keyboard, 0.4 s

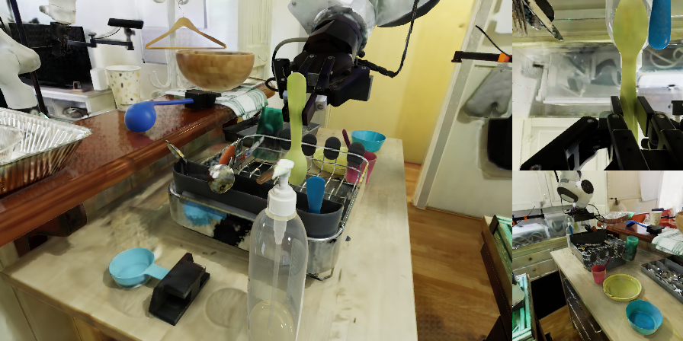R 55 96 359, -41 49 -77, 89 0 -47, 18. Camera 390, 2 44 90, 100 -3 0

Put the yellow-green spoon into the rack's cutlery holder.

> a1 f33 w1 x17
